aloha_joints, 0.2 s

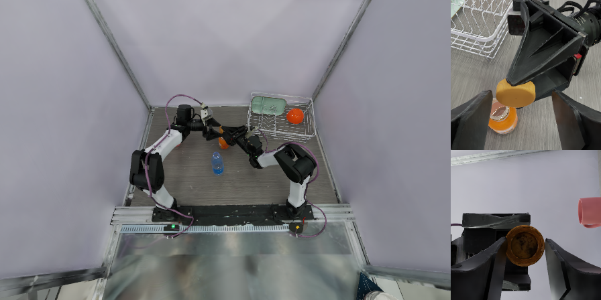R joints 37 109 46 69 -2 101, 383 34 213, 77 63 9, -5 20 -98, 39. L joints -15 97 71 -2 64 25, 375 56 229, 14 -97 -20, -99 -15 2, 62. Camera -169 17 958, 50 1 -87, -1 -100 -2
[-0.258, 1.702, 1.233, -0.037, 1.117, 0.436, 0.71, 0.641, 1.902, 0.796, 1.197, -0.033, 1.755, 0.45]

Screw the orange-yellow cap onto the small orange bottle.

[-0.263, 1.718, 1.241, -0.032, 1.084, 0.436, 0.71, 0.641, 1.902, 0.796, 1.197, -0.033, 1.754, 0.00]
